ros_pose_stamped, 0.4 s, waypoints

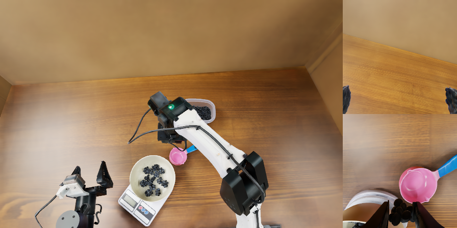R 345 -16 145, 6 4 -100, -7 -100 -4, 19. L 246 259 195, 100 3 -8, 5 -97 25, 88. Camera 71 -4 865, 47 -2 -88, -7 -100 -1
right_pose: {position: {x: 0.3451, y: -0.0162, z: 0.1445}, orientation: {x: -0.999, y: 0.037, z: -0.030, w: 0.021}}
right_gripper: {position: 0.0192}
left_pose: {position: {x: 0.2455, y: 0.2587, z: 0.1946}, orientation: {x: 0.728, y: 0.104, z: 0.673, w: 0.074}}
left_gripper: {position: 0.0884}

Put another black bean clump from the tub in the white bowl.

right_pose: {position: {x: 0.2242, y: 0.0351, z: 0.1452}, orientation: {x: -0.999, y: 0.029, z: 0.009, w: -0.015}}
right_gripper: {position: 0.0180}
left_pose: {position: {x: 0.2455, y: 0.2586, z: 0.1946}, orientation: {x: 0.728, y: 0.103, z: 0.674, w: 0.075}}
